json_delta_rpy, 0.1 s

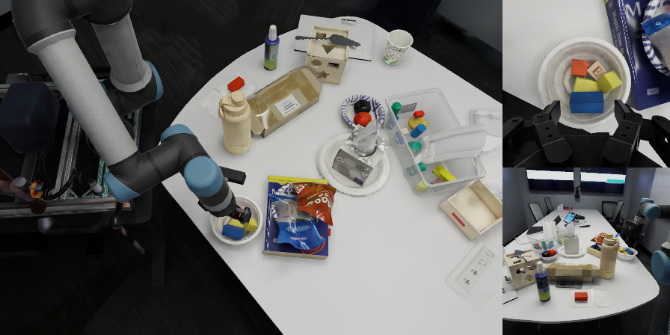R 385 -326 128, 16 3 -99, 92 -38 13, 65. Camera 421 -687 1116, 3 46 -89, 100 -6 0

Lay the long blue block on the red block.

{"arm": {"position": {"x": 1.1, "y": -1.4, "z": -10.0}, "rotation": {"roll": -0.2, "pitch": 0.0, "yaw": 0.1}}}
